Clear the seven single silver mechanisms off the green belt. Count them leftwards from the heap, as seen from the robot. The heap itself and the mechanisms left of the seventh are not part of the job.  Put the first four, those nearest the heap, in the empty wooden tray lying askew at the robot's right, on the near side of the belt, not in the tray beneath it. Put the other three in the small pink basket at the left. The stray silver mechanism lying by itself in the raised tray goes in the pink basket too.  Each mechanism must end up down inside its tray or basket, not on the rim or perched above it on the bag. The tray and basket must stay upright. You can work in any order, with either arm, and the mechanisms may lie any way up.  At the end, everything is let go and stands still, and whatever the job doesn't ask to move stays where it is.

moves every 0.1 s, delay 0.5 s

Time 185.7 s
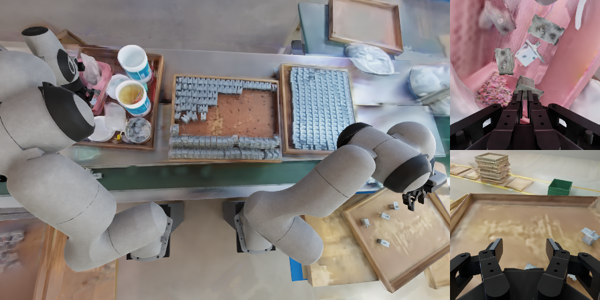C574 R743715241540551424412500453058e618621277 L368724351497597475599507515006e420598279

L497508509
L497507508
L497506505
L498503503
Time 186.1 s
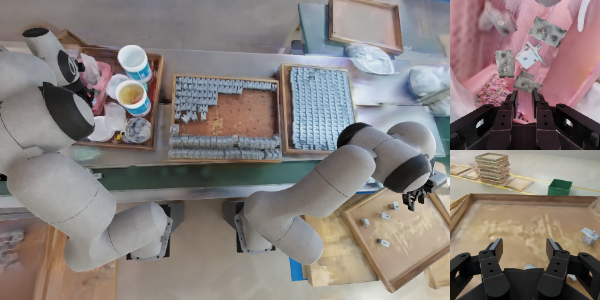C574 R743715241540551424412500453058e618621277 L368725352497597475599507515020e419599279

hold
L501498499
L502482498
L502467498
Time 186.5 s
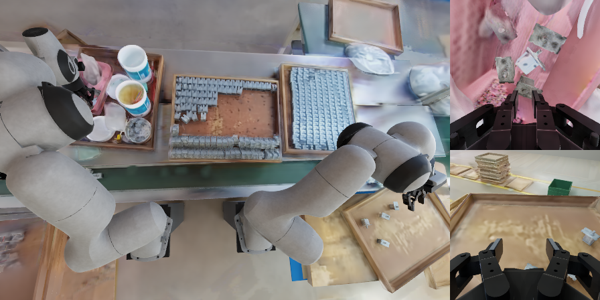C574 R743715241540551424412500453058e618621277 L367726354498597476599506515020e418601280

L502453497
L502444496
L502436495501500501538
L503432494501500501538e517472476
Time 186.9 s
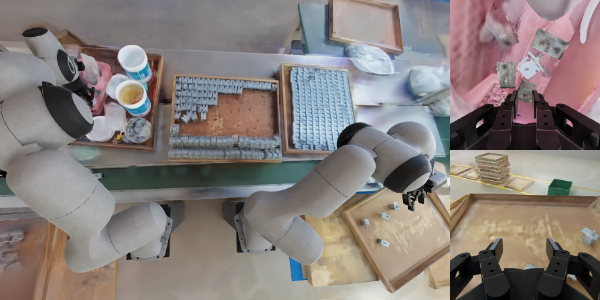C574 R743715241540551424412500453058e618621277 L367727355499597476599505515020e417602281

L503450493500500500534e515478482
L503469492500500500525
L503488492500500501516
L503499493499500501507
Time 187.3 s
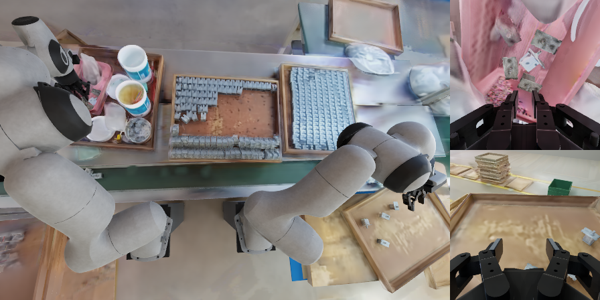C574 R743715241540551424412500453058e618621277 L366716356499597476599505515022e418599278

L503501493
L503501493
L502501494
L502500495
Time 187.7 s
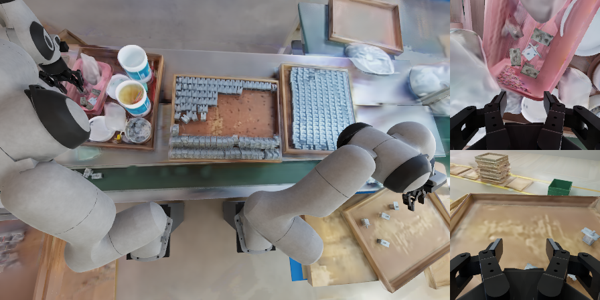C574 R743715241540551424412500453058e618621277 L366701356499597477599505515054e421593274

L501499497
L501497498
L500497499
L500497500
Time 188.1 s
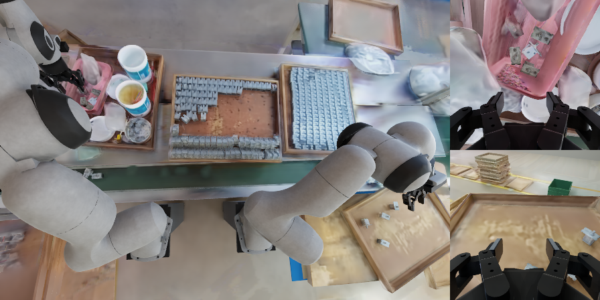C574 R743715241540551424412500453058e618621277 L367702355499597476599505515058e422593274

hold
hold
hold
L500502501
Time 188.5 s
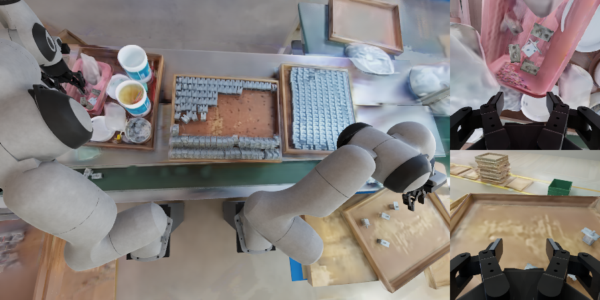C574 R743715241540551424412500453058e618621277 L367702354499597475599505515058e422593274

hold
hold
hold
hold
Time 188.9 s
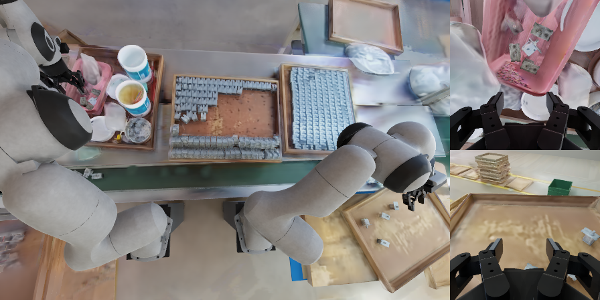C574 R743715241540551424412500453058e618621277 L367701354498597476599505515058e423592273

hold
hold
hold
hold
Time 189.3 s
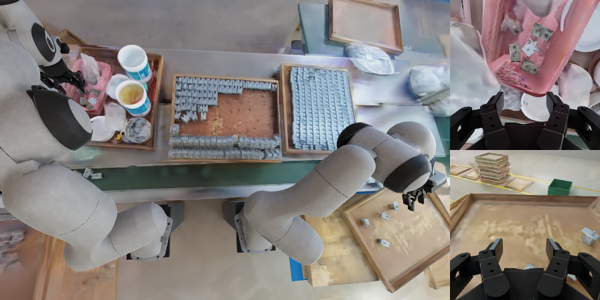C574 R743715241540551424412500453058e618621277 L367701354498597476599505515058e423592273

hold
hold
hold
hold
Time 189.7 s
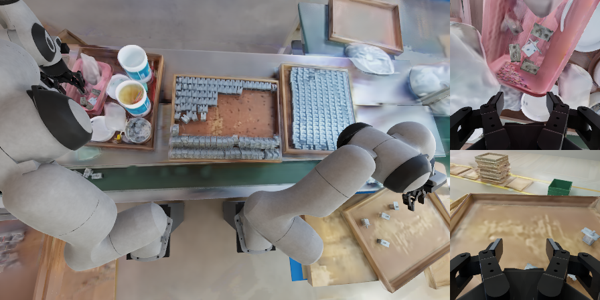C574 R743715241540551424412500453058e618621277 L367701354498597476599505515058e423592273

hold
hold
hold
hold
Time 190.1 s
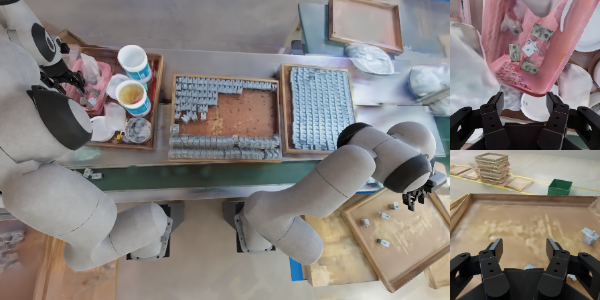C574 R743715241540551424412500453058e618621277 L367701354498597476599505515058e423592273

done
